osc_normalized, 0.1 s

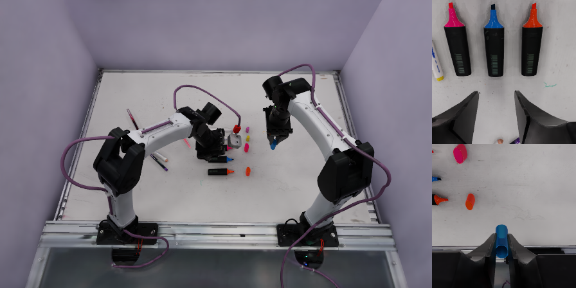R 282 -188 174, 13 -1 -99, 2 -100 1, 15. L 281 32 75, 1 -38 -92, -100 -1 -1, 43. Camera -157 2 954, 48 1 -88, 1 -100 0

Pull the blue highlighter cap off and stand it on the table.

[0.001, 0.037, -0.037, 0.000, 0.000, 0.000, 1.00, -0.011, 0.064, 0.027, 0.002, 0.001, 0.023, 0.00]
